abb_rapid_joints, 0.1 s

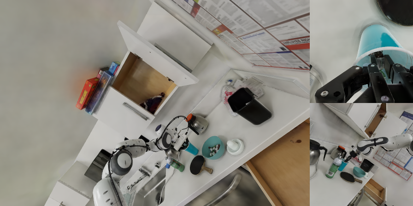R joints 13 33 2 -102 14 147 -48, 684 207 91, 17 20 -97, -77 64 0, 18. Camera 106 -659 637, 66 74 -9, 38 -43 -82
MoveAbsJ [13.2,33.3,2.2,-102.0,14.3,147.3,-47.6], vmax, fine, tool0;
g_MoveTo 18.1;

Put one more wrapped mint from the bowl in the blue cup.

MoveAbsJ [13.1,33.0,2.5,-103.0,14.8,148.7,-47.2], vmax, fine, tool0;
g_MoveTo 0.2;
